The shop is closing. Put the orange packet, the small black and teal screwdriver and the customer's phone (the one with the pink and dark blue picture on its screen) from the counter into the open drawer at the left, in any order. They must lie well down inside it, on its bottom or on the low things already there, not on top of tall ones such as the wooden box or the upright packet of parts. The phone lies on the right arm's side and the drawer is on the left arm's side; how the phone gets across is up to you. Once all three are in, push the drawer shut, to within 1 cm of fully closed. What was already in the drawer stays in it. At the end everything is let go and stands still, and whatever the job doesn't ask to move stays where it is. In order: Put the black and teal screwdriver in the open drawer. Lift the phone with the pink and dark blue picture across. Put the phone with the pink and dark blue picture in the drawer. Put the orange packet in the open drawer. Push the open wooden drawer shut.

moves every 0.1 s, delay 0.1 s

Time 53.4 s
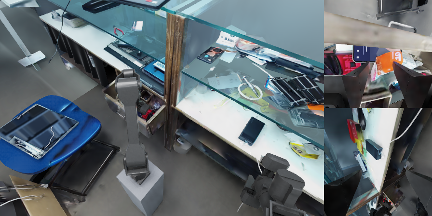C552 R583652307525555580470583452083 L458708415484596522416475548044

L523478479498514495500
L521473479501513497500
L516470478504513499495
L513469477506514501495
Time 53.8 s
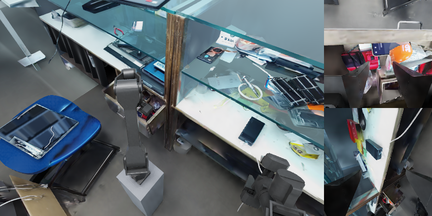C552 R583652307525555580470583452083 L467698408494597523424481563043

L509474482506512501494
L507480486505509501494
L503490493503504501495
L501497497
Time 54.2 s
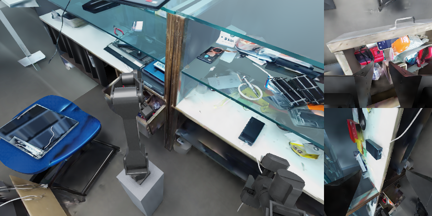C552 R583652307525555580470583452083 L470688401497595530435475572030

hold
hold
hold
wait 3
L495498489501505502488
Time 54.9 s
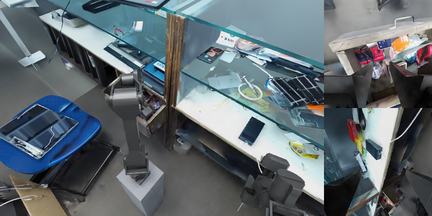C552 R583652307525555580470583452083 L470688401497595531435474572031

L490496478502510505488
L484500468505518509483
L482505462507524511493
L484518472509528510491
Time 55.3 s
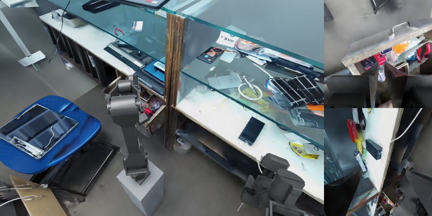C552 R583652307525555580470583452083 L466687391496593536450467580005

L488528485511530509500
L492533493512529509500
L493533493511527510500
L498527499509519508500
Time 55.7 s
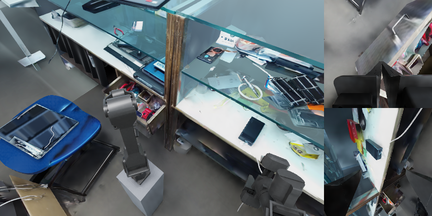C552 R583652307525555580470583452083 L461698384503587550489451586000

L502522503506513506500
L505512508503506503500
L507506508
L508501509
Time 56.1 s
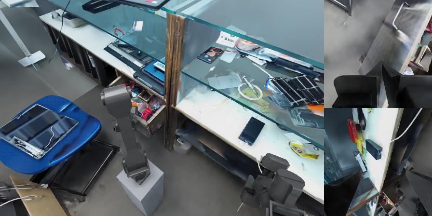C552 R583652307525555580470583452083 L462705386506583555507444583000

L506500508501500500500
L505500507
L505500507501501499500
L507499510503502499500
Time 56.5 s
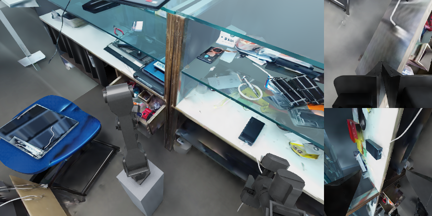C552 R583652307525555580470583452083 L464706388506583556507444583000

L509499512506503499500
L511499514507503500500
L513498516508504499500
L515499519510505498500
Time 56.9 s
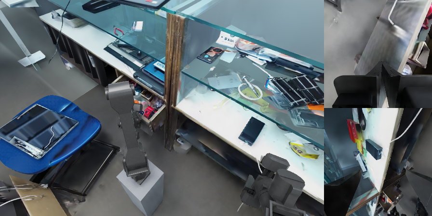C552 R583652307525555580470583452083 L468706392508579561509439578000

L518500521511506498500
L519499523512506498500
L519498524512506498500
L520498524512506497500
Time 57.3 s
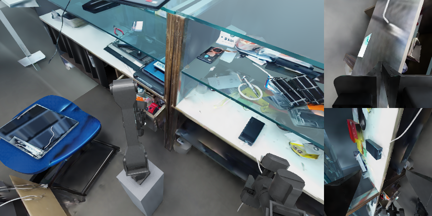C552 R583652307525555580470583452083 L474706400515569571513427568000

L519497525512505497500
L518498522511505497500
L518498521511505497500
L515499519509505498500
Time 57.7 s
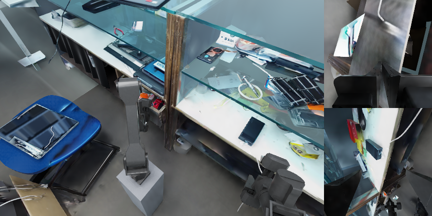C552 R583652307525555580470583452083 L482706409523557579514418555000

L514498518508504498500
L511498514507503498500
L509499510505503498500
L505499506503502499500
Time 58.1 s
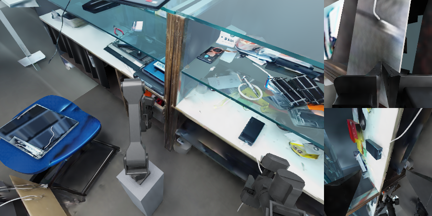C552 R583652307525555580470583452083 L486706415528548583514412546000

L502499503
hold
L501499502
hold
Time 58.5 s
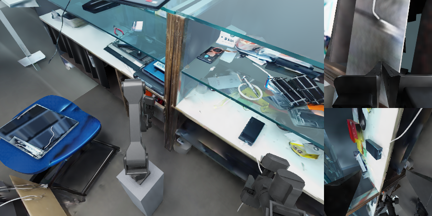C552 R583652307525555580470583452083 L487706416530546584514411544000

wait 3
L500499502
L502499503
L502500503
L502500503
L503499504
L502500503
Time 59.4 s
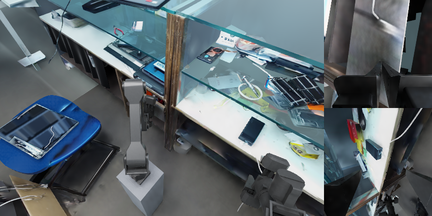C552 R583652307525555580470583452083 L488706418530546584514411544000

L502500502
L503500502
L502500503
L500500500
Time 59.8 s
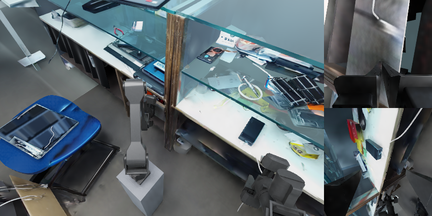C552 R583652307525555580470583452083 L489706418529546584514411544000

hold
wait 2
L496497492497498500514
L490494484494497500505
L487484472489495501531
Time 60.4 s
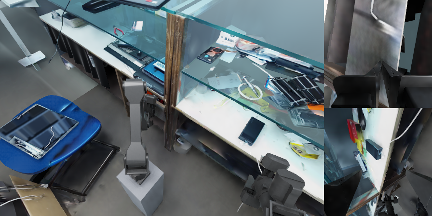C552 R583652307525555580470583452083 L488705417529547583514412545005

L486476464485494501524
L490470464485495502540
L492470466486496502538
L494477474489497502540
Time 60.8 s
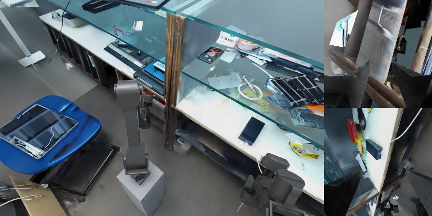C552 R583652307525555580470583452083 L483694405522562575511422561053

L495485481492497501523
L498494490496499501508
L499500495
L500502498
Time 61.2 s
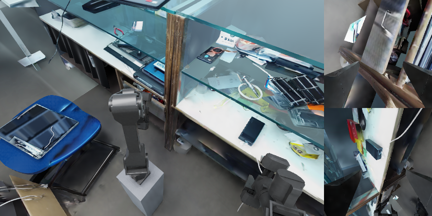C552 R583652307525555580470583452083 L482688399519569570511427568085

hold
hold
hold
hold
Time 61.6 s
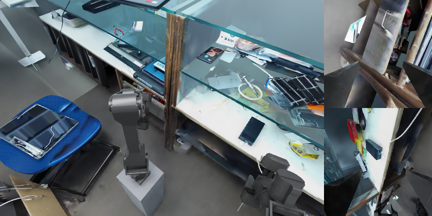C552 R583652307525555580470583452083 L482688398519569570511428568085

hold
hold
hold
hold
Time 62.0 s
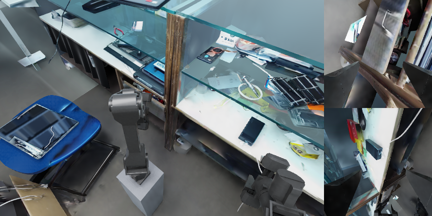C552 R583652307525555580470583452083 L482688398519569570511428568085

hold
hold
hold
hold
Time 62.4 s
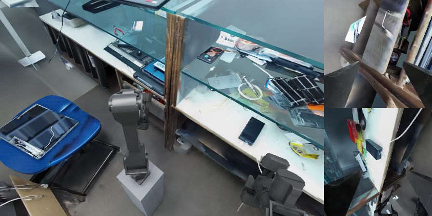C552 R583652307525555580470583452083 L482688398519569570511428568085

done
